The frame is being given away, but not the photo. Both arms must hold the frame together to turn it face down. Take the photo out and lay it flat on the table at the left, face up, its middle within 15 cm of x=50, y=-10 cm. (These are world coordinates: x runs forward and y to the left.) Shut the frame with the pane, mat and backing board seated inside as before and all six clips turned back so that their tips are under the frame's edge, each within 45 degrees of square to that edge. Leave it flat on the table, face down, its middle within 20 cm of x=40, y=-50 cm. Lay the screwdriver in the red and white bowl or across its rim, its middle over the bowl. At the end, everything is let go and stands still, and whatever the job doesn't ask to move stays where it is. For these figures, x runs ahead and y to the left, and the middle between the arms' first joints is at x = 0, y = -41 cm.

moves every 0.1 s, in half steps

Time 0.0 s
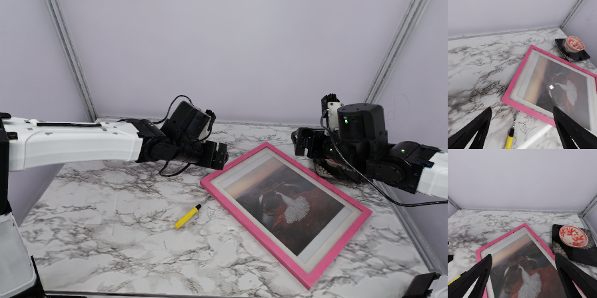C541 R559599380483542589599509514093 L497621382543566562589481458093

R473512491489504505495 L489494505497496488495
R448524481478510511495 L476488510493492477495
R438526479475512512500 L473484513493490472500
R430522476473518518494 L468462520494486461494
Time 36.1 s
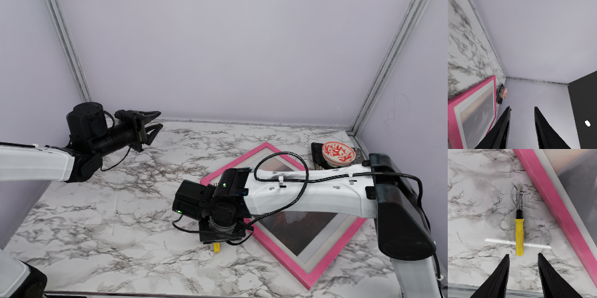C541 R502648338498594533599498512043 L460601397564507576496401512037

hold
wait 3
R493520508
R487538515
R483550520
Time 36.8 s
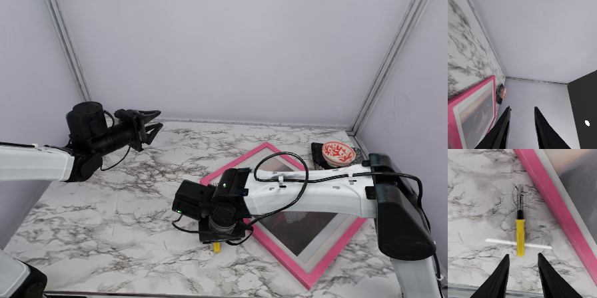C541 R502648338497594533599499512043 L460601397565507576496401512037

R484554517
R490564516
R494566514497498495500
R496564511497496495500
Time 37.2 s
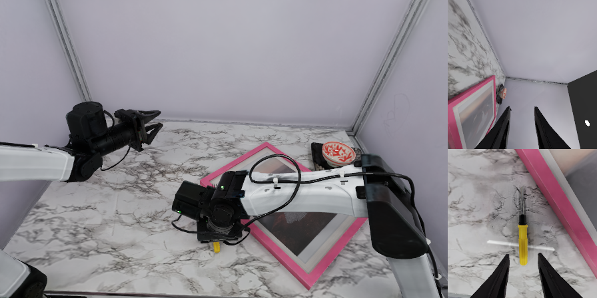C541 R501652340496594534599501511043 L460601397565507576496401512037

R495554509497496495500
R495552507497496495500
R495550507497496495500
R495552509497496495500
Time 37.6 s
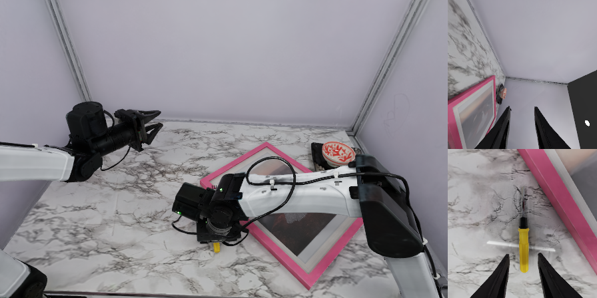C541 R500655341495594534599501511043 L460601397565507576496401512037

R497554508497496495500
R499554507496496493500
R500550504496496493500
R499544503496496493500
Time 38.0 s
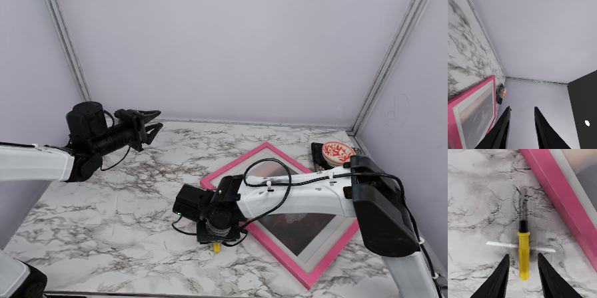C541 R500657342495594534599501511043 L460601397565507576496401512037

R498540501497496495500
R500538500497496495500
R500538500497496495460
R500536500496496493460
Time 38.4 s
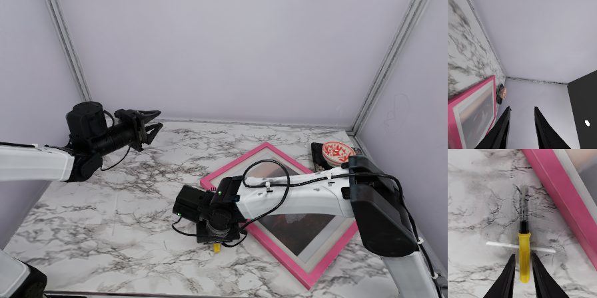C541 R499657342495594535599501512013 L460601397565507576496401512037

R500532500496498495475
R500500500500500500500
R500500500
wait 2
R498498496500500500540
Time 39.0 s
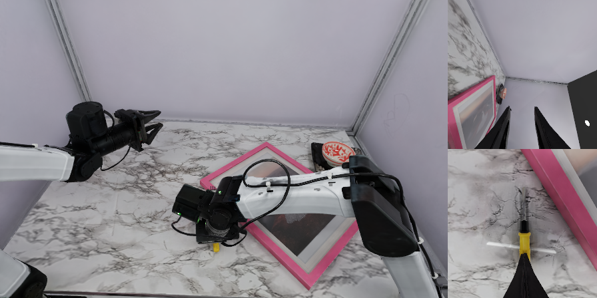C541 R499657343494593535599502512005 L460601397565507576496401512037

R496496493500498500540
R496496493500498500531
R498496496
R499496498
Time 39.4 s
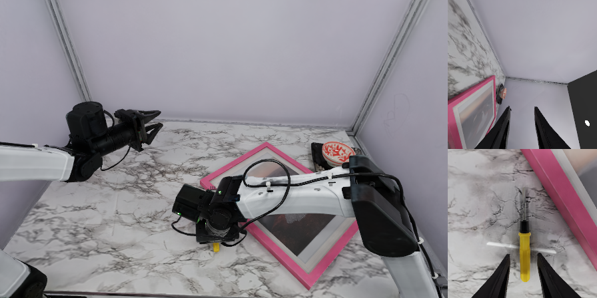C541 R499657343494593535599502512041 L460601397564507576496401512037

R498496496
R499496498
R501504497
R501512497499498498500
R501518497498496496500
R499520498
R499522498
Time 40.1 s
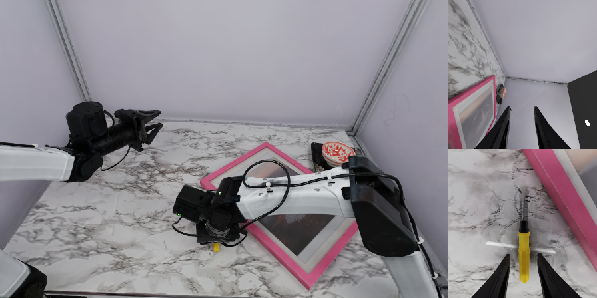C541 R499658342495594535599501513041 L460601397564507576496401512037

R501528502498496496500
R504530503497498495500
R503532505497498495500
R502526504
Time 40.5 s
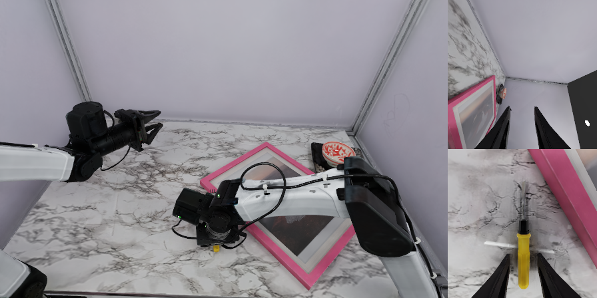C541 R500660342496594534599500514041 L460601397564507576496401512037

R501518502
R499512503
R499510503
R499510503
R501510502
R501510502
R501508502
R501508502
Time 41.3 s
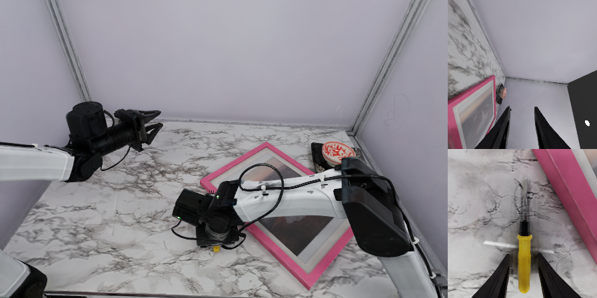C541 R499661342496594534599499514041 L460601397564507576496401512037

R503508501
R503508501
R503508501
R503508501
R504508500
R504508500
R504508498
R504502500
R504496500
R504496500499500498494
R504496500499500498494
R504496500501500497491
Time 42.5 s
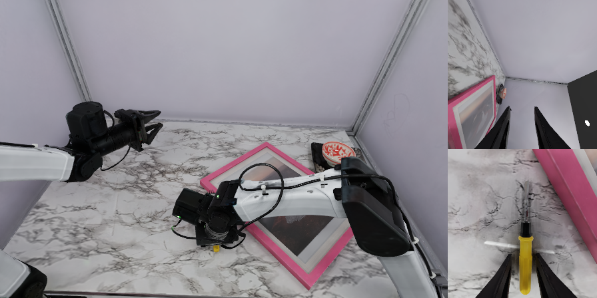C541 R499661343495594534599500515035 L460601397564507576496401512037

R505496497501500497495
R505496497
R505496497
R505496497
R505496497
R504496498501500497494
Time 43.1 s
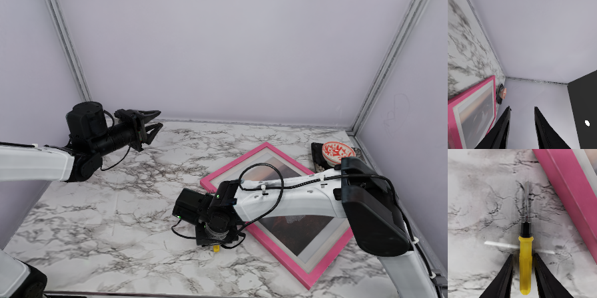C541 R499661343495594534599500515030 L460601397564507576496401512037

R504496498499500498494
R504496498499500498495
R502496499
R502496499
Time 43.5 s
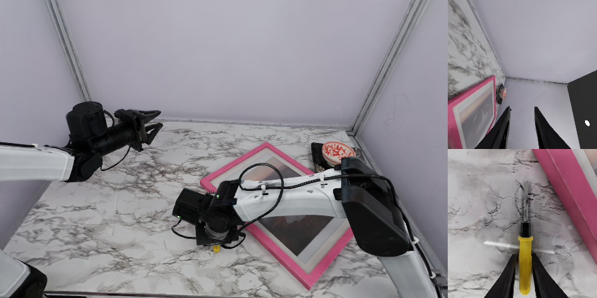C541 R499661343495594534599500515025 L460601397564507576496401512037

R502496499
R500496500500500500494
R498496501501500502494
R496496502501500502494
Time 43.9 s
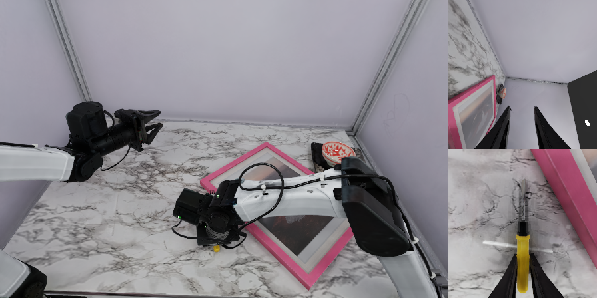C541 R500661342497594534599498515019 L460601397564507576496401512037

R496496502
R496496502
R495496503
R495496503
R495496503
R495496503501500502494
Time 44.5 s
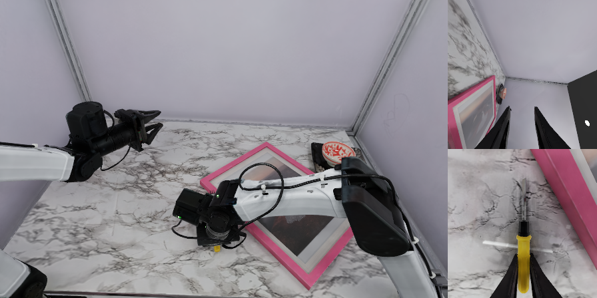C541 R500661342497594534599498515017 L460601397564507576496401512037

R496496502501500502494
R496498502501500502494
R496498502501500502504
hold
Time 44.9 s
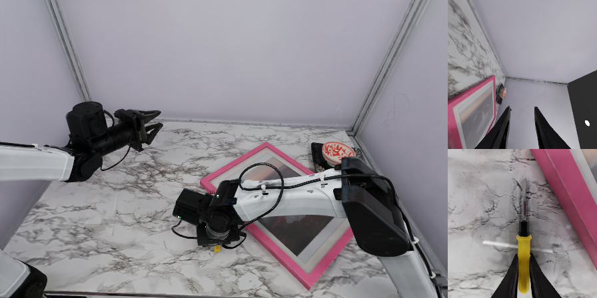C541 R500661342497594534599498515016 L460601397564507576496401512037

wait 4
R505452506
R515406513503500501500
R533378526505502502500
R550358538507502505500
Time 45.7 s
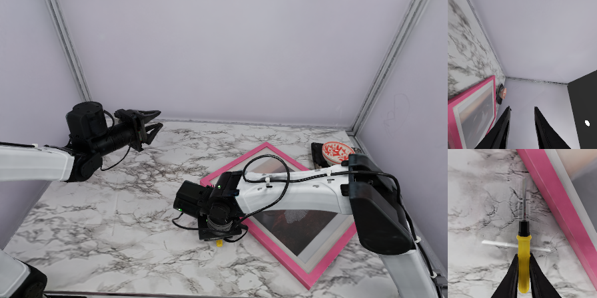C541 R502654344498594533599497514016 L460601397564507576496401512037

R568374547509502505500
R577402553511502504500
R581436552509502500500
R564472531506500495500
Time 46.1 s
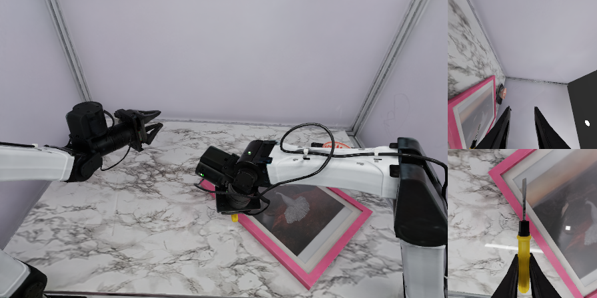C541 R513640353497593537599499510016 L460601397564507576496401512037

R560478531505498497500
R560472535509498500500
R572464543510500502500
R552458542512500507500
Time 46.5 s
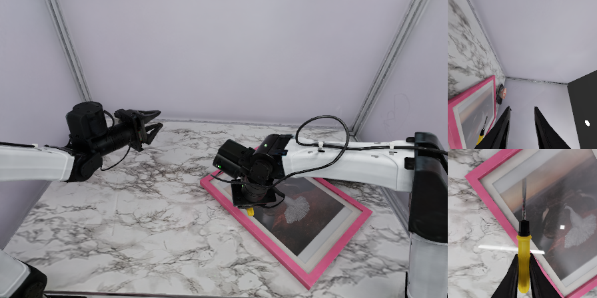C541 R523639358501593537599495509016 L460601397564507576496401512037

R548456548513500509500
R550462547514498506500
R560466551513498505500
R547468542512498505500
